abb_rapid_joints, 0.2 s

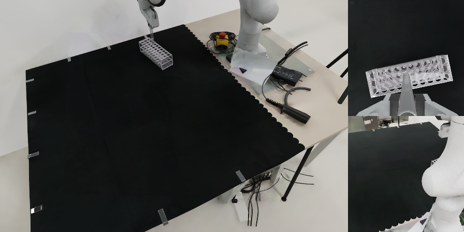R joints -12 11 -24 -128 6 138 5, 440 -315 227, 0 0 -100, 0 -100 0, 15. Camera 776 788 847, -23 -58 -78, -91 42 -5
MoveAbsJ [-11.8,10.7,-23.9,-128.1,6.2,137.7,5.1], vmax, fine, tool0;
g_MoveTo 14.9;

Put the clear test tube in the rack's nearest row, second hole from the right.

MoveAbsJ [-15.5,14.6,-24.7,-123.2,8.6,135.9,-0.9], vmax, fine, tool0;
g_MoveTo 11.9;
